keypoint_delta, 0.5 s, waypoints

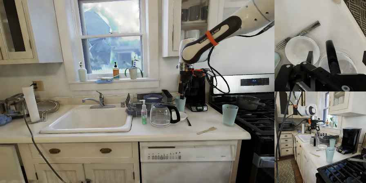R 291 242 812, 2 100 6, -64 6 -77, 88. Camera 453, -1 23 97, 100 4 0

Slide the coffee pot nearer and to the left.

R408502581472507500519495471
